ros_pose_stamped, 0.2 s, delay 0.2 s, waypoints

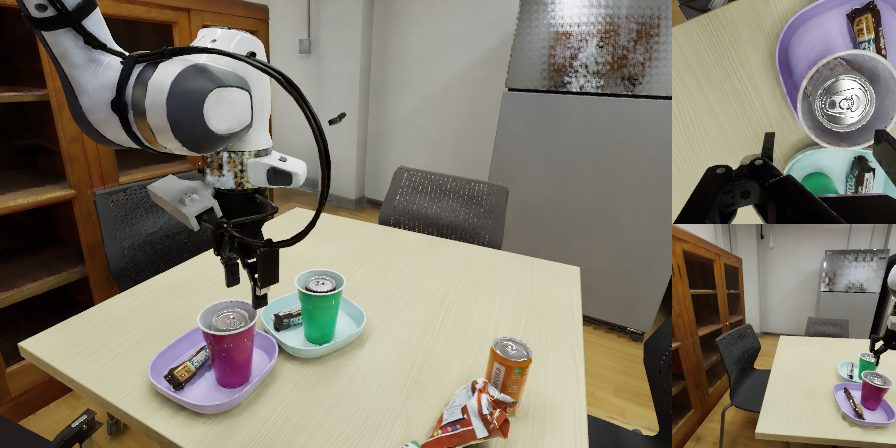R 413 -22 170, 0 0 -100, 43 90 0, 73. Camera -14 -329 481, 87 34 -36, 38 -93 2
pose: {position: {x: 0.4126, y: -0.0218, z: 0.1700}, orientation: {x: -0.221, y: -0.975, z: -0.001, w: 0.001}}
gripper: {position: 0.0726}

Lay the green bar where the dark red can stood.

pose: {position: {x: 0.3706, y: -0.1575, z: 0.1500}, orientation: {x: -0.550, y: -0.833, z: -0.032, w: 0.048}}
gripper: {position: 0.0636}
